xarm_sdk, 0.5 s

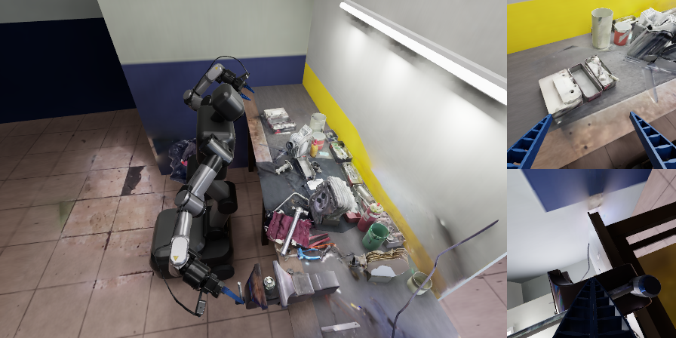R 36 -841 79, 80 -57 -22, -1 35 -94, 0. L 245 417 223, 78 -30 -55, -37 -93 -2, 101. Camera 36 -1163 1060, 10 71 -70, 99 -14 0
right.set_servo_cartesian([36.1, -841.0, 79.3, -103.2, 15.6, -129.0])
right.set_gripper_position(0)
left.set_servo_cartesian([244.7, 416.7, 222.6, -178.4, -56.6, -23.1])
left.set_gripper_position(850)

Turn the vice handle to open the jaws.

right.set_servo_cartesian([37.1, -813.4, 82.9, -101.9, 16.2, -125.7])
